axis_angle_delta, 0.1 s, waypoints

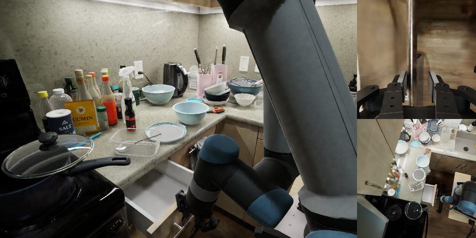R 327 101 -76, 24 0 -97, -97 -2 -24, 26. Camera 103 429 420, 58 -71 -39, -77 -63 0

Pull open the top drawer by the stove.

position: -1.9 -0.1 0.0; rotation: 0.44 0.89 -0.11 0.7; gripper: 2.6
